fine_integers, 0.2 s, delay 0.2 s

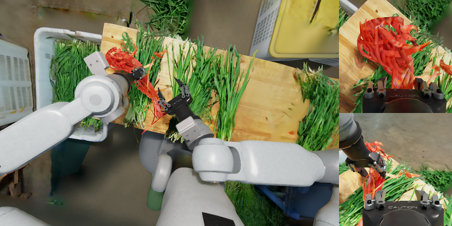R 348 191 197, 49 54 -68, 77 -64 5, 65. L 354 318 112, 27 -1 -96, 65 -73 19, 57. Camera 345 174 723, -18 -4 -98, 29 -96 -1
34794,19068,19670,-23703,-11460,-10633,6510,35443,31799,11177,28023,10932,3784,5665

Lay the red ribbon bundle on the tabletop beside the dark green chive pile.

36031,12938,21987,-23842,-11073,-10350,6560,32833,37724,11899,29529,6870,3777,1596
